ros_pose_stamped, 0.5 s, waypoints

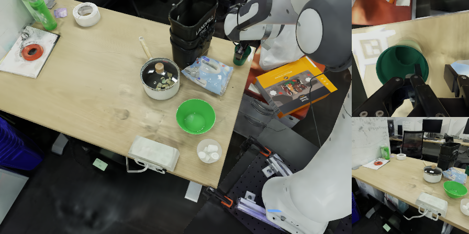R 462 -388 90, 3 -6 -100, -21 98 -7, 38. Camera 212 314 865, 30 -33 -90, -75 -67 -1
pose: {position: {x: 0.4625, y: -0.3880, z: 0.0905}, orientation: {x: -0.106, y: 0.994, z: -0.032, w: 0.013}}
gripper: {position: 0.0379}

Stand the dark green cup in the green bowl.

pose: {position: {x: 0.4647, y: -0.3942, z: 0.0725}, orientation: {x: -0.107, y: 0.993, z: -0.039, w: 0.003}}
gripper: {position: 0.0383}
